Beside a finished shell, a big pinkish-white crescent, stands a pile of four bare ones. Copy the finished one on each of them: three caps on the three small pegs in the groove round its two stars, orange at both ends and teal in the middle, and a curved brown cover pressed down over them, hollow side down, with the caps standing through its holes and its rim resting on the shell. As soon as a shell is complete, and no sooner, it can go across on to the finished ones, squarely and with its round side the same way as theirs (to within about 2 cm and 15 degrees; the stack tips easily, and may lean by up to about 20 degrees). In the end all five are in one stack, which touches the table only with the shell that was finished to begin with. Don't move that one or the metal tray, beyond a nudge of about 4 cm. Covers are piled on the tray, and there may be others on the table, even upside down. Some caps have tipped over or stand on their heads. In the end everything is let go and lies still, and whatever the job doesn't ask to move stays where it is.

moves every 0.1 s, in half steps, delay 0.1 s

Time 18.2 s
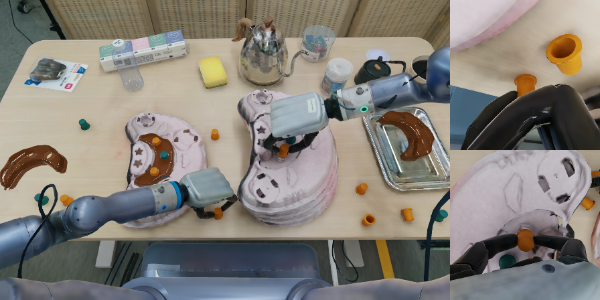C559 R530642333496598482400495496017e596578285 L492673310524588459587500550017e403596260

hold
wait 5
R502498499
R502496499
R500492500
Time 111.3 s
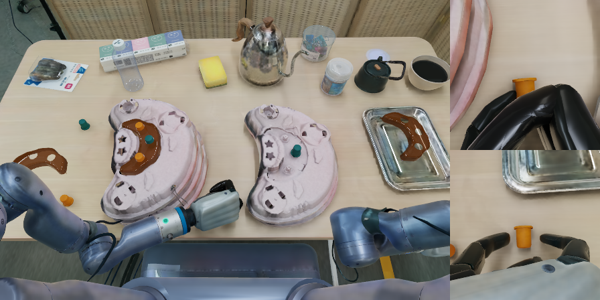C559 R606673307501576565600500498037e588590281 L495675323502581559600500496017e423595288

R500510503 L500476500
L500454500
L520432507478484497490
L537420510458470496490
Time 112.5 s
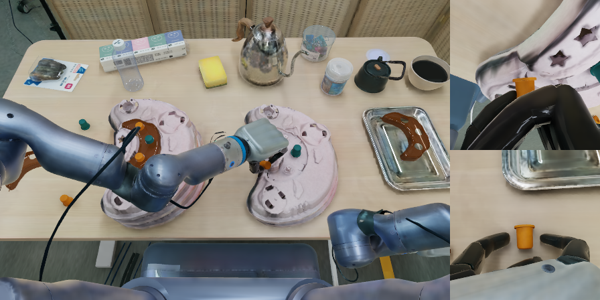C559 R606675307501576564600500499037e587592281 L522652330531591471576495564017e427581300

L564498505455458449490
L556508506466464453490
L536520501481480471490e520544463
L516524498493494488490e517514490
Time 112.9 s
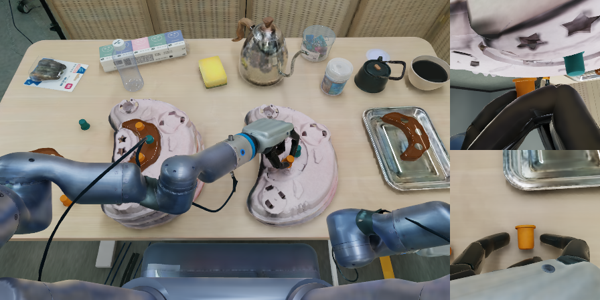C559 R605675307501577564600500499037e586591282 L534652332569562462552495585017e430595291

L506516498
L507504492
L504500495
L504502495
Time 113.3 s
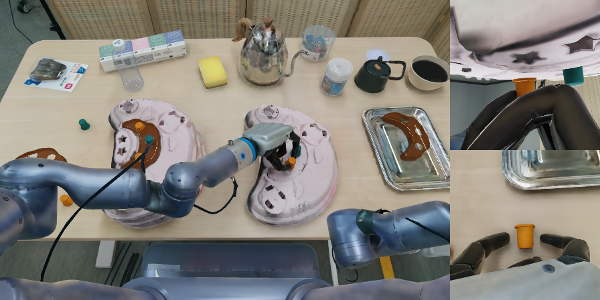C559 R606675307501577564600500499037e586591282 L535655332571559462551494586017e431596290

L504502495
L504500495
hold
hold
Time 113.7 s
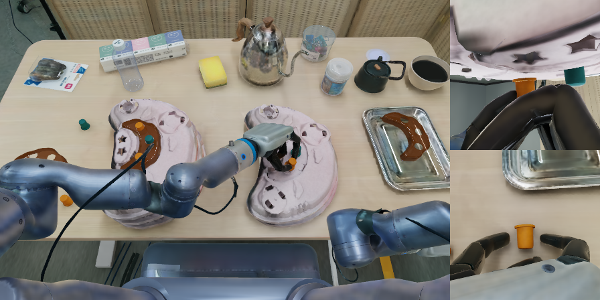C559 R606675307501577564600500499037e586591282 L535655332571559462551494586017e431596290

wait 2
R500500500500500500460 L502504499
R500500500500500500460 L500508497
R500500500500500500488 L498508501
R500500500500500500488 L497508502e504490512
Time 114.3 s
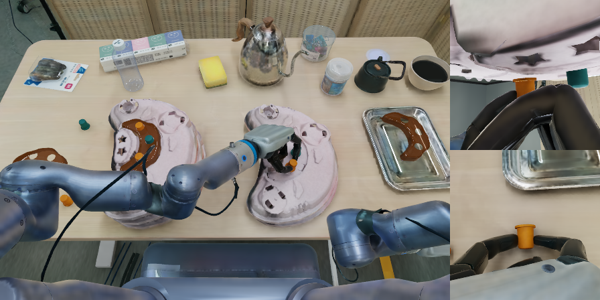C559 R606675307501577564600500499016e586591282 L536656332571559461551494586017e432596289

R500500500500500500488 L497508502e505486516
L495506506
R500482500496498501490 L495506506
R500464500493494500490 L496506505
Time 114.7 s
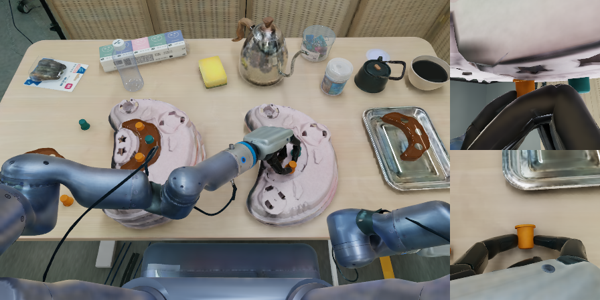C559 R605675307500577564600500499016e587590283 L536657331571559461551495586017e432595291

R502456503473470497490 L498504504e506486515
R501462502452448493490 Le506484518
R505472504448440486490
R502488503447438482490
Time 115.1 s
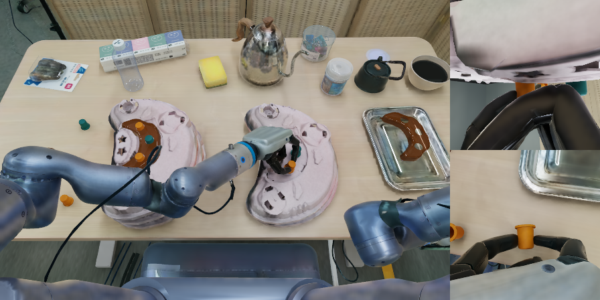C559 R605668307490591541597499525016e591580289 L536657332571559461551495586017e433593293

R502496503449438475490
R501498504450436469490 Le506486515
R498500504456436463490 Le509482518
R495502504460436460490
